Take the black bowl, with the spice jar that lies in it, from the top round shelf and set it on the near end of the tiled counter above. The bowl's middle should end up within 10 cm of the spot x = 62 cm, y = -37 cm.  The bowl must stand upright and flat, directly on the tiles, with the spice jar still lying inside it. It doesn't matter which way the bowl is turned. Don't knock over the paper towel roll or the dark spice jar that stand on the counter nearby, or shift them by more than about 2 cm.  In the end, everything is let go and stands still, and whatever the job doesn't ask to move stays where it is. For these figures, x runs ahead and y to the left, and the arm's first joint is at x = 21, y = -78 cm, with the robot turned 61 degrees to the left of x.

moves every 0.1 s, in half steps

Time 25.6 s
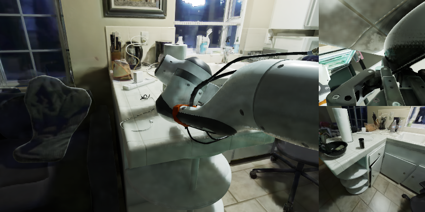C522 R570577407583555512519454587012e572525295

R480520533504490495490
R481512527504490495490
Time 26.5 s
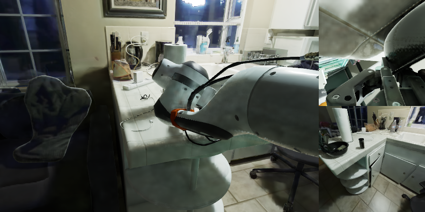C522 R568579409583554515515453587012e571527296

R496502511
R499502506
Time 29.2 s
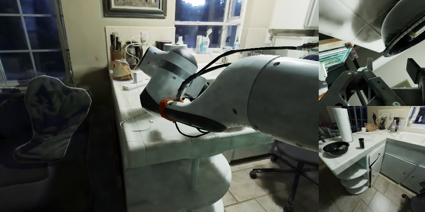C522 R558567406583554517514452587061e571525299

R438402504499500498531
R457430510499500498521
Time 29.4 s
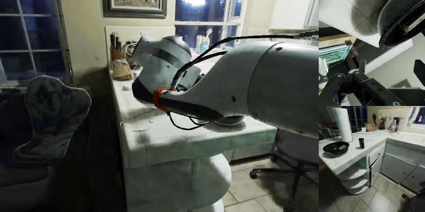C522 R554562405582554516514452587075e570524301

R475456514500500497512
R488474514
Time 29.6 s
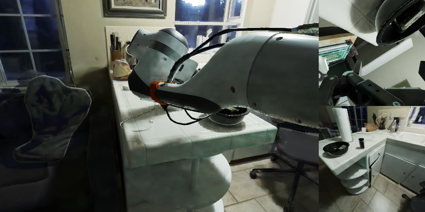C522 R551559405582555516514453587087e570522303

R497484512
R498488511
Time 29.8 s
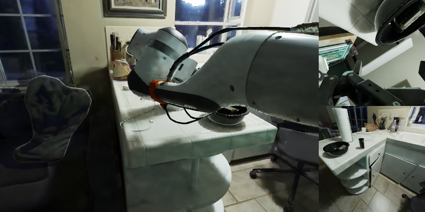C522 R551558406582555516514453587087e570522304

R498488511
R499492508
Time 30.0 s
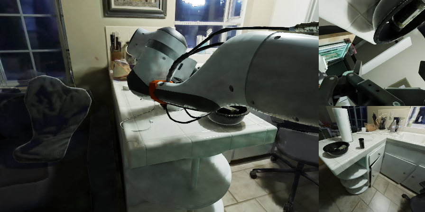C522 R551557406583554517513452587087e570522305

R498496507
R498498504
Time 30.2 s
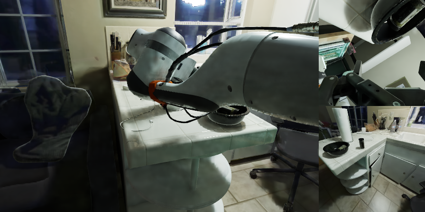C522 R551557407583553517513452587087e570522306

hold
hold
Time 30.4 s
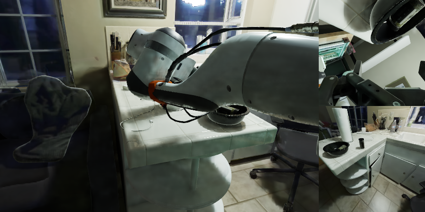C522 R551557407583553517513452587087e570522306

hold
hold
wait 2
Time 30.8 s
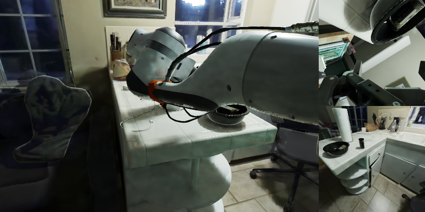C522 R551557407583553517513452587087e570522306

hold
hold
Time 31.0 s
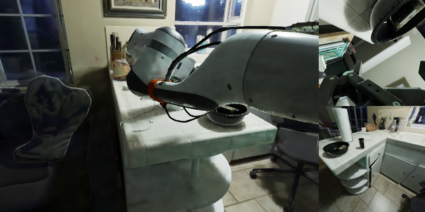C522 R551557407583553517513452587087e570522306

hold
hold
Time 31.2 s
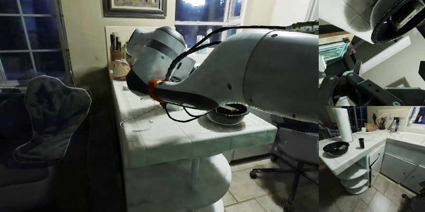C522 R551557407583553517513453587087e570521306

hold
hold
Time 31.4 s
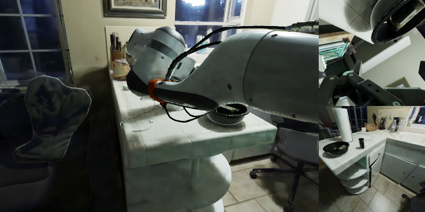C522 R551557407583553517513453587087e570521306

hold
hold
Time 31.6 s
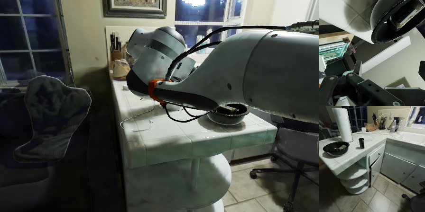C522 R551557407583553517513452587087e570521306

done
